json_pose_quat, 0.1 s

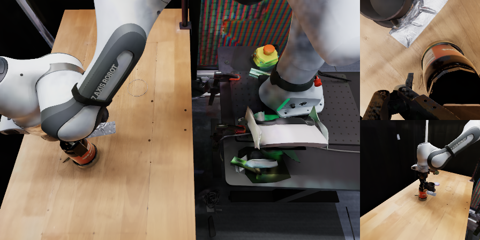R 658 255 96, 0 -1 -100, -81 58 -1, 87. Camera 322 485 745, 3 -45 -89, -100 -6 -1
{"arm": {"position": [0.658, 0.255, 0.096], "rotation": [0.004, 0.456, -0.890, 0.006], "gripper": 0.087}}

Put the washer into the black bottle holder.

{"arm": {"position": [0.639, 0.244, 0.165], "rotation": [0.011, 0.442, -0.897, -0.008], "gripper": 0.088}}
